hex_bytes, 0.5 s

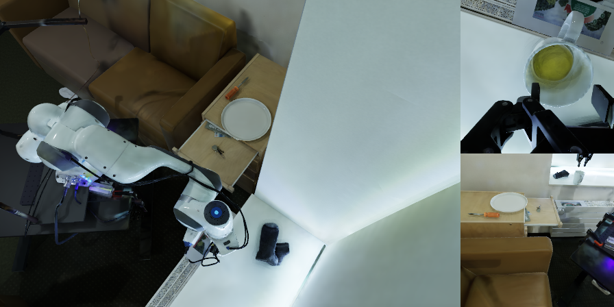R -42 1131 219, 0 100 -1, 35 0 94, 59. Camera 1354, -1 89 46, 100 1 0

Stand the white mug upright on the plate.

83C9B79417F064E7FDA8D
